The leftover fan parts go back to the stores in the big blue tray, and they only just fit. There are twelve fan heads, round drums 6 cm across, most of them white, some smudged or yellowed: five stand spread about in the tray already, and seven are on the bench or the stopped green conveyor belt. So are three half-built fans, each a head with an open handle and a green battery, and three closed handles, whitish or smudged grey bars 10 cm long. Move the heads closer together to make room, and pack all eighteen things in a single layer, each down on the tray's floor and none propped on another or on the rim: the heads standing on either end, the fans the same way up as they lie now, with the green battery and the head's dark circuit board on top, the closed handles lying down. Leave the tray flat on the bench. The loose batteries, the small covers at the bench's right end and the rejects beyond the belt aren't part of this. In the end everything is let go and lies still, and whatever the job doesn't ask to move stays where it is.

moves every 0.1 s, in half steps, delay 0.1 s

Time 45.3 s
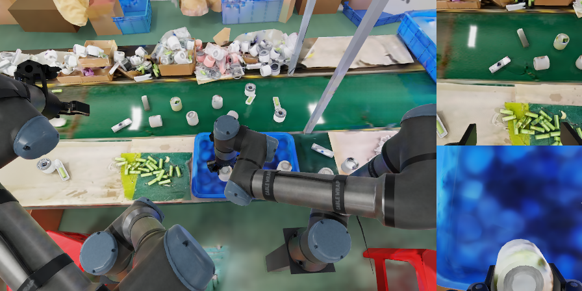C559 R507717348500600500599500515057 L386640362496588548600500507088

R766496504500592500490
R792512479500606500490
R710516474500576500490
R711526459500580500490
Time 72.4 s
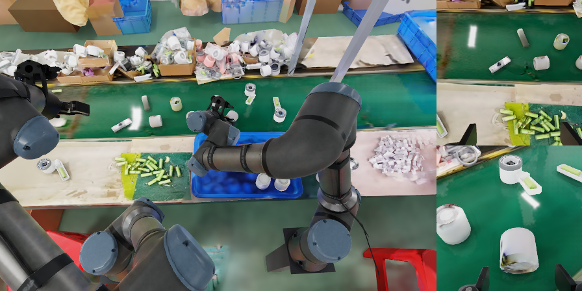C559 R504725424536571561586500449071 L386640362496588548600500507088

R544614569
R537592554
R526562536
R517534519
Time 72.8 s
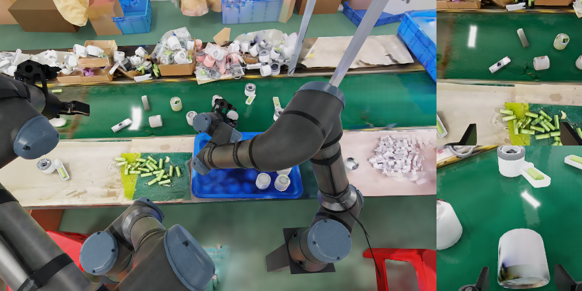C559 R509738432536571561586500449071 L386640362496588548600500507088

R510518509
R506508504
R504504502
hold
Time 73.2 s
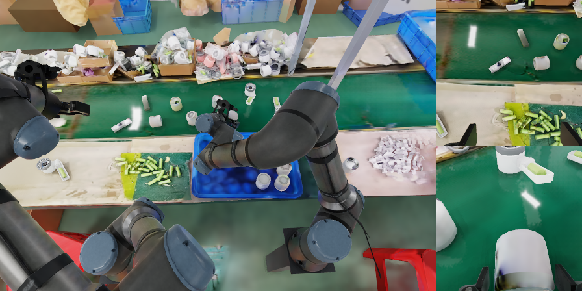C559 R510740433536571561586500449071 L386640362496588548600500507088

hold
hold
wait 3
R498498498
hold
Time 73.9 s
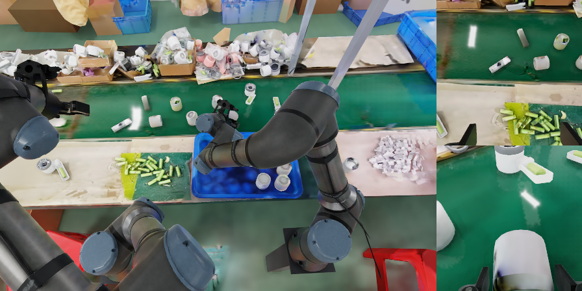C559 R510740433536571560586500449071 L386640362496588548600500507088

hold
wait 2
R500500500500498498468
R500500502502498498468
R500498502502498498468
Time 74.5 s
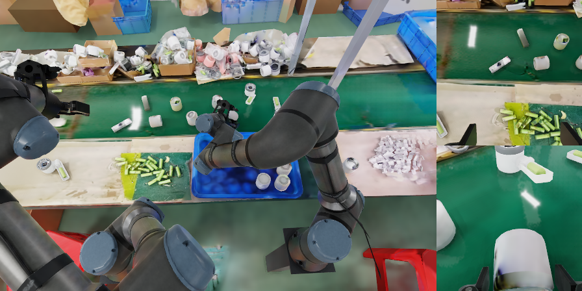C559 R510740433536571561586500449071 L386640362496588548600500507088

hold
R500488500500500500476
R500478500500500500483
R500470498486500507483
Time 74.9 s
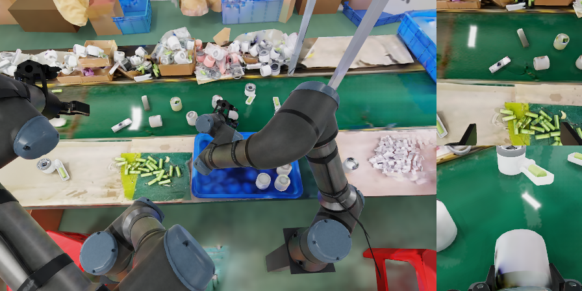C559 R510739433536570561586500449056 L386640362496588548600500507088

R498462498473500516483
R498460498461502524490
R498460498454502529490
R498458498450502531490
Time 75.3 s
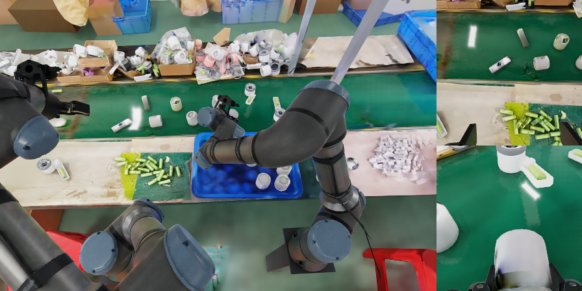C559 R510735432532579553586499449056 L386640362496588548600500507088

R498456496448500533490
R498456496446500533490
R498454496446500533490
R498454496446500533490
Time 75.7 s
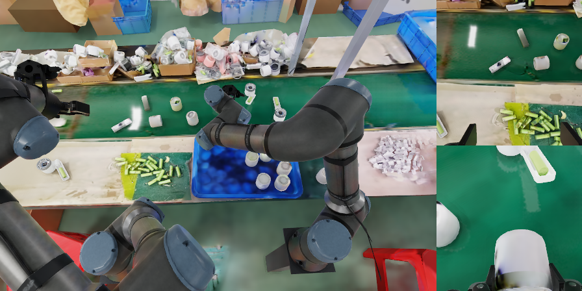C559 R509731432521592534586499450056 L386640362496588548600500507088

R496454496446502533490
R496452496446502533490
R496452496446502533490
R498464496458502526490
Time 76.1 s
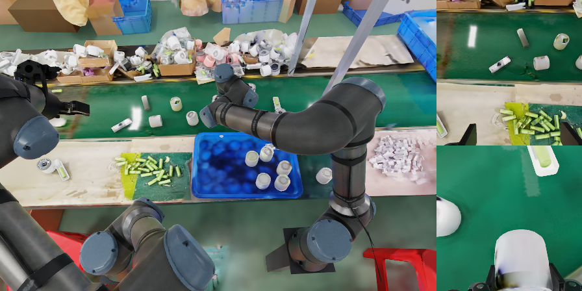C559 R509726432508599512586499449056 L386640362496588548600500507088

R500474496471500518490
R500484498483500511490
R500492498492500506490
R500496500
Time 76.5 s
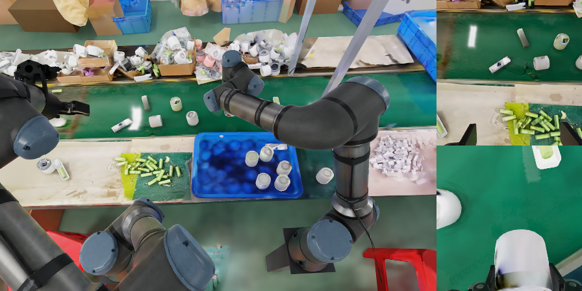C559 R509723431501600501586500450056 L386640362496588548600500507088

hold
hold
R506500494496500500490
R521502481488494499490
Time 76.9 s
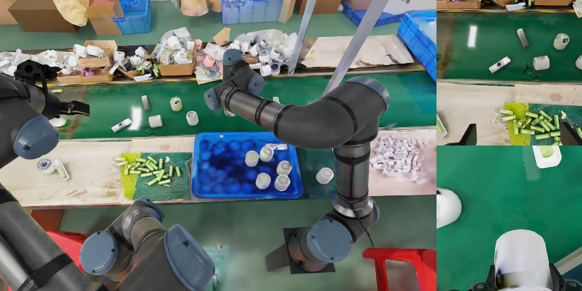C559 R509723431500600500586500450056 L386640362496588548600500507088

R545506459476486499490
R572504432462476498490
R596498406446468501490
R611486380434462506490
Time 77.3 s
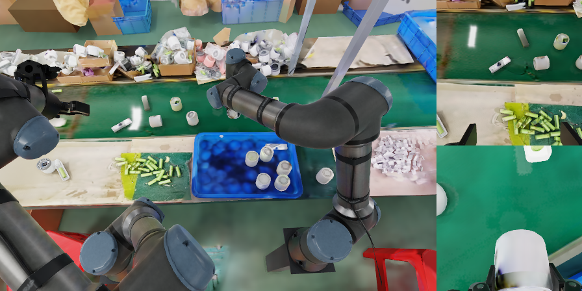C559 R515724426501599488589493456056 L386640362496588548600500507088

R620470363425460514490
R619454353420462523490
R613436350422466529490
R599424358426474536490
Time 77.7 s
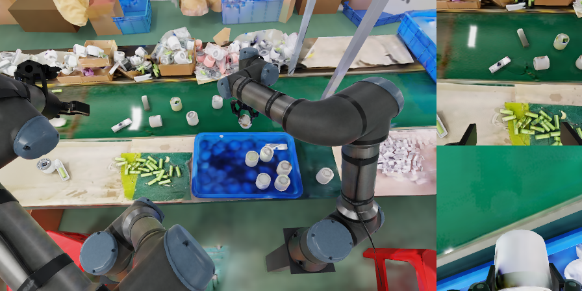C559 R529720409500591458596488474056 L386640362496588548600500507088

R584420373434480536490
R564424394446486535490
R545438423460492528490
R529458450475496519490
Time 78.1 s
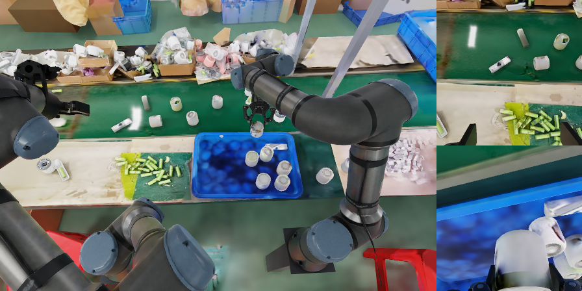C559 R539711394492575435599496484055 L386640362496588548600500507088

R516474471485498511490
R509486485494498506490
R504494492
R502496496
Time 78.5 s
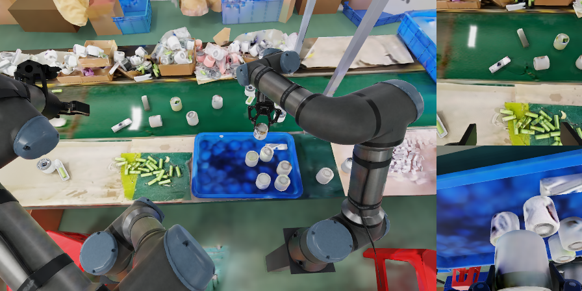C559 R541708391489571430599500485055 L386640362496588548600500507088

hold
hold
hold
hold
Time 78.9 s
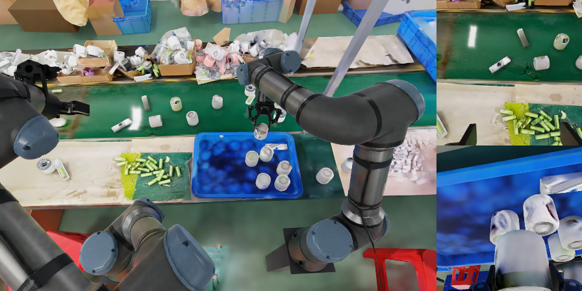C559 R541708391490571430599500486055 L386640362496588548600500507088

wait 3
R498514502
R500524502
R500536502
R500546502
R500550500
R500548500
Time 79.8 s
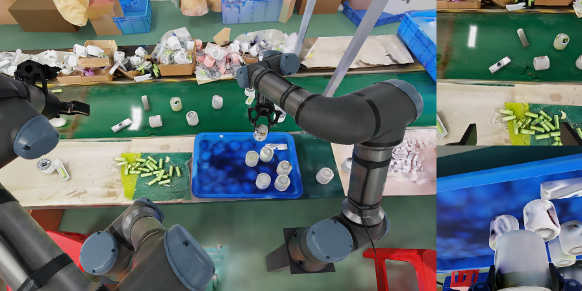C559 R541712391490571430599500486055 L386640362496588548600500507088

R500548500
R500550500
R500550500
R500550500
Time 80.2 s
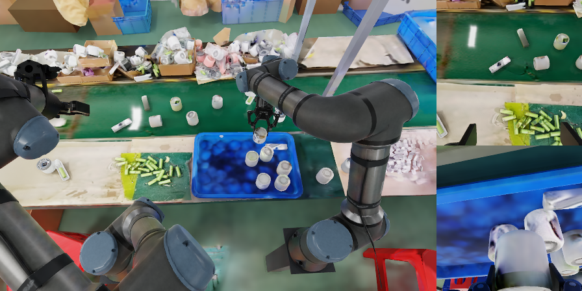C559 R541718391490571431599500486055 L386640362496588548600500507088

R500546500
R500544500
R500538500
R500536500
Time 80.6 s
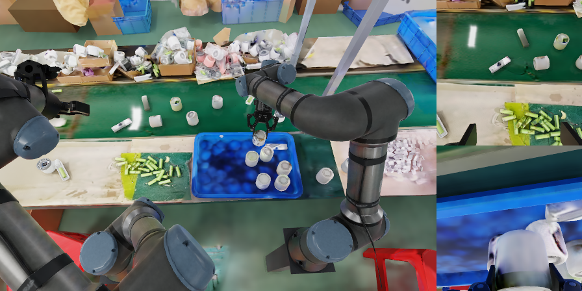C559 R541723391490571431599500486055 L386640362496588548600500507088

R500532500
R500530500
R500528500
R500526500
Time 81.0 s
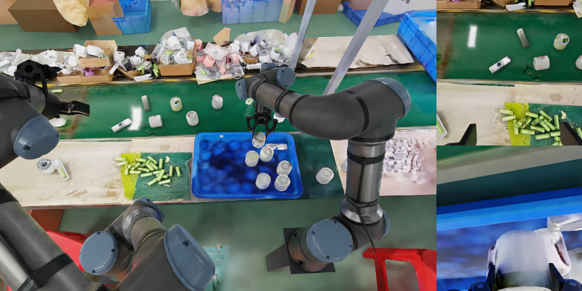C559 R541726391490571431599500486055 L386640362496588548600500507088

R500524500
R500520500
R500518500
R500518500
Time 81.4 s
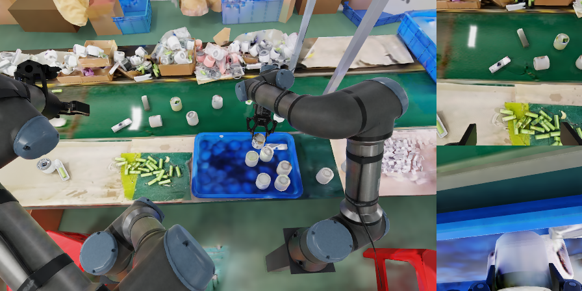C559 R541729391490571431599500486055 L386640362496588548600500507088

R500516500
R500514500
R500514498
R500512498
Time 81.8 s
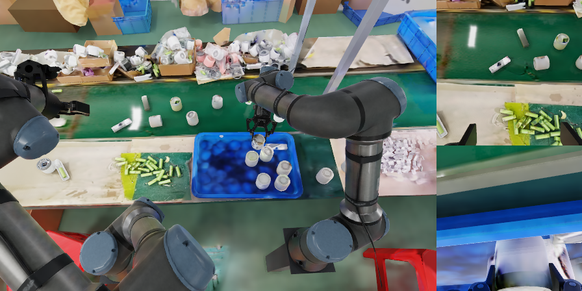C559 R541731391490571431599500486055 L386640362496588548600500507088

R500512498
R500512500
R500510500
R500510500
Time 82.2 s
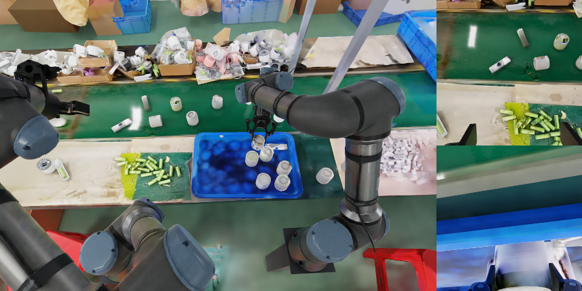C559 R541732391490571431599500486055 L386640362496588548600500507088

R500510500
R502510500
R502512500
R502512500
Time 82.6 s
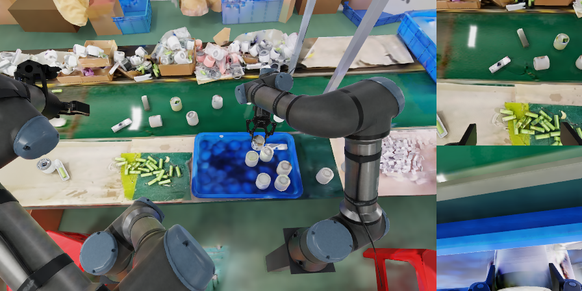C559 R541733391490571430599500486055 L386640362496588548600500507088

R502510500
R500508498
R500506498
R500504498
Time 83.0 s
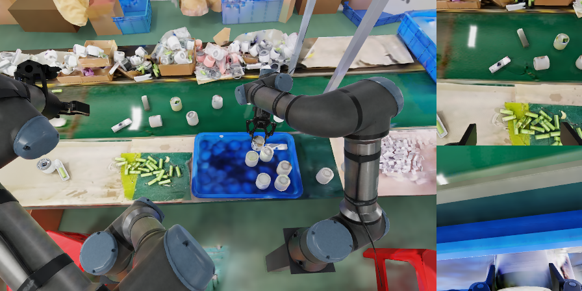C559 R541734391490571430599500486055 L386640362496588548600500507088

hold
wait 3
R500502500498502500515
R500500500498502500515
R500488500498502500515
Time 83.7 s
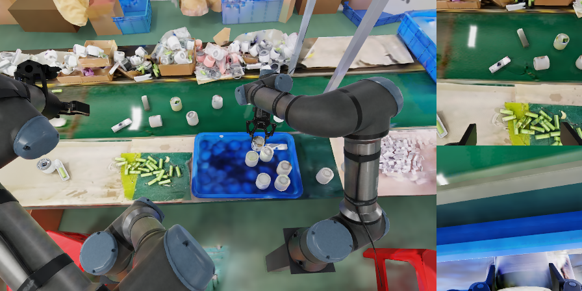C559 R541734391490571430599500485056 L386640362496588548600500507088

R500476502500500500515
R502464502500500500515
R502454502
R500448502
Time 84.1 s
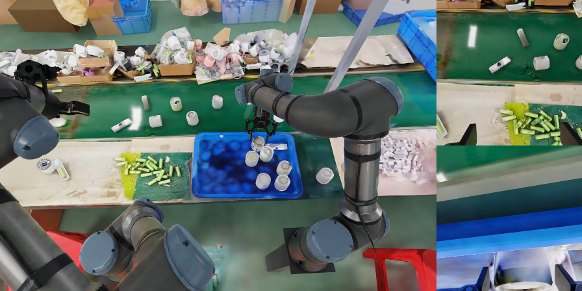C559 R541732391489570430599500485070 L386640362496588548600500507088

R502446502
R500446502
R500454502
R500466502
